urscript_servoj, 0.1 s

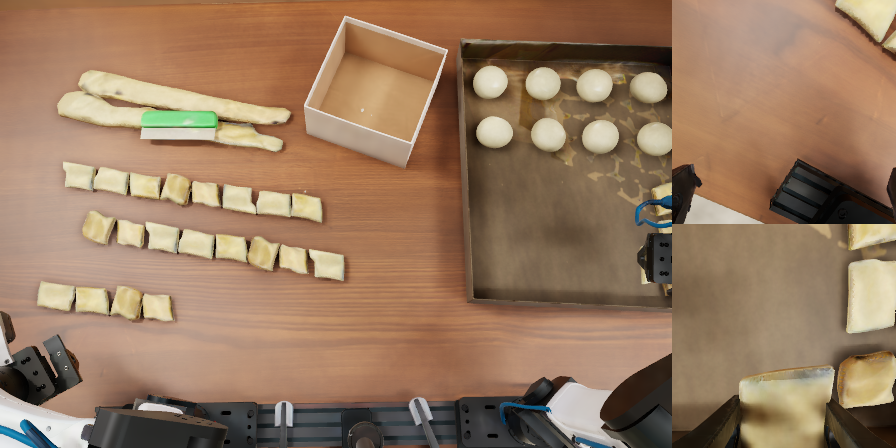R joints -46 86 56 -47 -9 -43, 226 -449 99, 26 -5 -96, -6 -100 4, 39. L joints 77 66 49 -66 8 46, 67 433 128, 17 8 -98, 50 -87 1, 94. Camera 38 27 919, 29 0 -96, -2 -100 -1
servoj([-0.8020, 1.4987, 0.9805, -0.8151, -0.1576, -0.7421]) # right
rq_move(150) # right
servoj([1.3399, 1.1500, 0.8569, -1.1473, 0.1377, 0.8089]) # left
rq_move(0) # left

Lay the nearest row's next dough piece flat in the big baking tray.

servoj([-0.8469, 1.6007, 0.9538, -0.7664, -0.1843, -0.8010]) # right
rq_move(153) # right
